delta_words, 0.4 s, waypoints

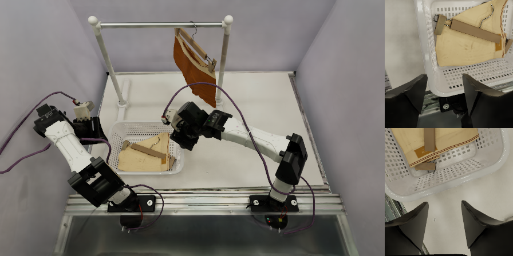R -39 782 387, -56 80 20, 32 -1 95, 50. L -379 764 382, 27 85 46, 96 -28 -4, 50. Camera 971, -1 87 50, 100 1 0

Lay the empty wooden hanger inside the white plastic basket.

R right 7 up 6 near 6 tipnear 1 ccw 1 open 1 L right 0 close 1
